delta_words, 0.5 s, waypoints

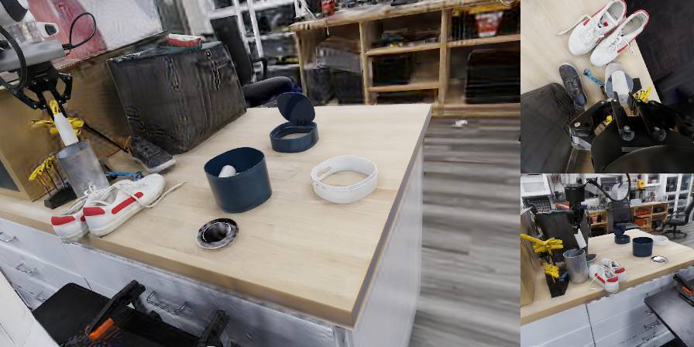R -551 177 837, -7 99 11, -88 -1 -47, 22. Camera 431, -10 47 88, 98 21 0

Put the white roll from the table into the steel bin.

R left 26 away 32 tipaway 4 ccw 3 tipleft 1 close 22
